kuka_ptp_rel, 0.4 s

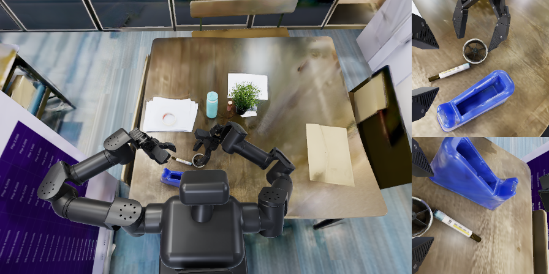R joints -46 -32 55 -110 -7 55 78, 366 28 86, -28 53 -80, 96 22 -19, 90. L joints -83 79 -80 -138 7 13 -69, 337 160 200, 15 -36 -92, -68 64 -36, 59. Camera -106 0 1255, 46 -2 -89, -3 -100 1

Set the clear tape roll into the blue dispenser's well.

R: PTP_REL {A1 -4.97, A2 -0.80, A3 10.27, A4 -9.42, A5 9.94, A6 7.66, A7 -3.29}
R: GRIP(98.9)
L: PTP_REL {A1 0.08, A2 -0.05, A3 0.04, A4 -0.02, A5 -0.06, A6 -0.01, A7 -0.01}
L: GRIP(59.8)
